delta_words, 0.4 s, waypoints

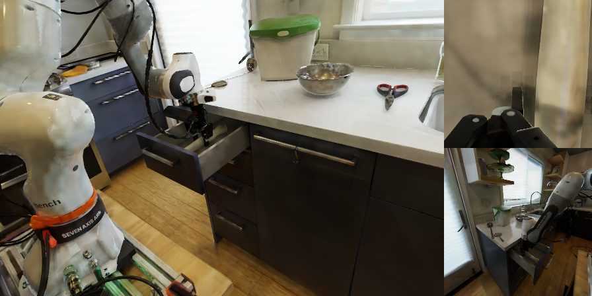R -151 510 931, 0 100 1, -74 0 67, 56. Camera 374, -7 51 86, 99 13 0

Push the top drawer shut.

R left 14 up 87 near 15 tipnear 1 ccw 1 tipleft 1 open 1
